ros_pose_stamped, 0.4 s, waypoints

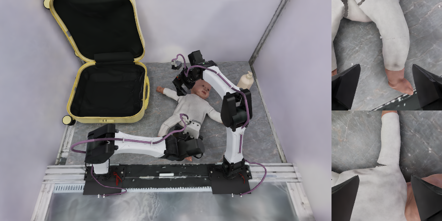R 432 -89 127, 25 56 -79, 85 -52 -10, 87. L 134 -100 95, 69 -33 -65, -45 -89 -1, 82. Camera -181 -8 937, 50 1 -86, 0 -100 -1
right_pose: {position: {x: 0.4319, y: -0.0889, z: 0.1272}, orientation: {x: -0.831, y: -0.451, z: -0.259, w: 0.198}}
right_gripper: {position: 0.0867}
left_pose: {position: {x: 0.1342, y: -0.0999, z: 0.0948}, orientation: {x: 0.882, y: -0.212, z: 0.410, w: 0.090}}
left_gripper: {position: 0.0820}

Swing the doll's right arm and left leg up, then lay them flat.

right_pose: {position: {x: 0.4803, y: -0.0273, z: 0.0918}, orientation: {x: -0.843, y: -0.450, z: -0.241, w: 0.168}}
right_gripper: {position: 0.0871}
left_pose: {position: {x: 0.1314, y: -0.1208, z: 0.0569}, orientation: {x: 0.877, y: -0.205, z: 0.423, w: 0.101}}
left_gripper: {position: 0.0824}
